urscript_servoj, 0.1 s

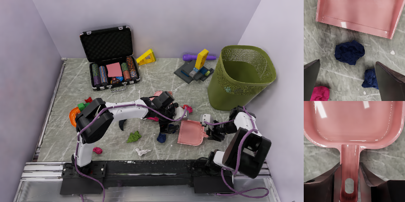R joints -28 73 35 -62 -33 -107, 160 -315 47, 15 55 -82, 97 -25 1, 26. L joints -57 114 78 -19 23 29, 216 -119 68, -4 -66 -75, -100 6 0, 87. Camera -180 9 947, 52 -3 -85, -2 -100 3
servoj([-0.4940, 1.2724, 0.6122, -1.0737, -0.5817, -1.8608]) # right
rq_move(179) # right
servoj([-0.9883, 1.9851, 1.3626, -0.3366, 0.4037, 0.5116]) # left
rq_move(3) # left

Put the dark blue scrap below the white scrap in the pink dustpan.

rq_move(255) # right
servoj([-0.9877, 2.0005, 1.3685, -0.3398, 0.3977, 0.5100]) # left
rq_move(0) # left
